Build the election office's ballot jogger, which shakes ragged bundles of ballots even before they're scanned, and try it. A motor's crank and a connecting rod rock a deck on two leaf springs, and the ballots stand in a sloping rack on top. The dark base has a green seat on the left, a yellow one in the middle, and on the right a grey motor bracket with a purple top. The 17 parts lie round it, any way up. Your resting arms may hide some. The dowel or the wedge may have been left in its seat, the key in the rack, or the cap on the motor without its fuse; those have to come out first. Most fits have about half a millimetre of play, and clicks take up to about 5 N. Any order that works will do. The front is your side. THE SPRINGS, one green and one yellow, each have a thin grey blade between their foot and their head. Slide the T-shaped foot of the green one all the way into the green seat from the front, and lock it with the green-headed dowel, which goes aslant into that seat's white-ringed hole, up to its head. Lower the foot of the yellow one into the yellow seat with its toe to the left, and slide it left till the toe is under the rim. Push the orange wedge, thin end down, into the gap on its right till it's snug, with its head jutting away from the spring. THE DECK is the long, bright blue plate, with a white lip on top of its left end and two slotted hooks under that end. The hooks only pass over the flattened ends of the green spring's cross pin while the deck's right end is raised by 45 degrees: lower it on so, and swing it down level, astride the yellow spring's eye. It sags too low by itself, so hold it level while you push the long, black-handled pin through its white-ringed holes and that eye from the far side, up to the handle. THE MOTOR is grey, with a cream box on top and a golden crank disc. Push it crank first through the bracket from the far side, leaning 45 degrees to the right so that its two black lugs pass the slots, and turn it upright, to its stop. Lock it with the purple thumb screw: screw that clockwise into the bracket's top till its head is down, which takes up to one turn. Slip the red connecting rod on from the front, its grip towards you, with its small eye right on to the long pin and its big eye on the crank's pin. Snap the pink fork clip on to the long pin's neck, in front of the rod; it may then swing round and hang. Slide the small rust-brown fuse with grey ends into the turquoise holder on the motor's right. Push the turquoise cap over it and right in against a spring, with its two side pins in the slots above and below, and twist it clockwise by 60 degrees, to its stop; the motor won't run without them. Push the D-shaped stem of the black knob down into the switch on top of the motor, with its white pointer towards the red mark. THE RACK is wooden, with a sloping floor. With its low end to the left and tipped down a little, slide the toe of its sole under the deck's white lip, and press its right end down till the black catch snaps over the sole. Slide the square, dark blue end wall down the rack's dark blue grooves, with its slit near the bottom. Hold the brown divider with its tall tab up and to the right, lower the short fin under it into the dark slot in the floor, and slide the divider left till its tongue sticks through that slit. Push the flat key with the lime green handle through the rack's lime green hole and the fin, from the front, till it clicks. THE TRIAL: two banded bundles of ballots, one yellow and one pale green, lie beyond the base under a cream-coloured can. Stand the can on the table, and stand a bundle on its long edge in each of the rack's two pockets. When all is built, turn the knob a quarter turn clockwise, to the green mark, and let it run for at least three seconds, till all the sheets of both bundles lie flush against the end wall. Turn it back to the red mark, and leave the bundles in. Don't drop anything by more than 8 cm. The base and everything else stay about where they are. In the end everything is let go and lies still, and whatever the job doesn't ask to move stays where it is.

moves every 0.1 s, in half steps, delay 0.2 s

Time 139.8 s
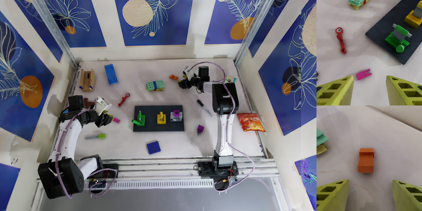C560 R530731434433548557564499577053 L433701355553570548567499426041

R473518509
R479516508
R479514508
R480512506
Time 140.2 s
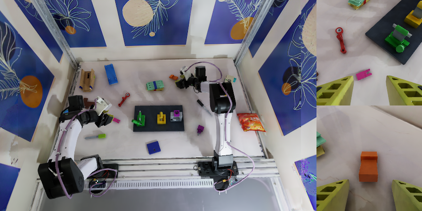C560 R526733436432548556563500577053 L433701355553570548567499426041

R478514505
R479514503
R481514502
R484512501
